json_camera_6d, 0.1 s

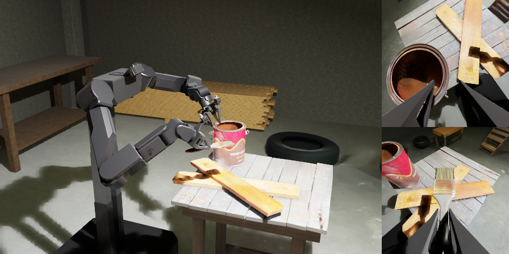R 69 82 1703, 73 48 49, 38 32 -87, 20. L 123 -21 1996, 42 90 -7, -77 32 -56, 49. Base. Camera 888, 0 -94 -34
{"right": {"position": [0.069, 0.082, 1.703], "rotation": [0.572, -0.819, -0.050, 0.376, 0.316, -0.871], "gripper": 0.020}, "left": {"position": [0.123, -0.021, 1.996], "rotation": [0.483, -0.292, -0.826, -0.766, 0.316, -0.560], "gripper": 0.049}, "base": [0.000, 0.000, 0.000]}

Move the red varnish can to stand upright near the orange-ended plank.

{"right": {"position": [0.069, 0.082, 1.703], "rotation": [0.574, -0.818, -0.050, 0.375, 0.316, -0.872], "gripper": 0.000}, "left": {"position": [0.108, -0.023, 1.997], "rotation": [0.339, -0.309, -0.889, -0.795, 0.411, -0.446], "gripper": 0.050}, "base": [0.000, 0.000, 0.000]}
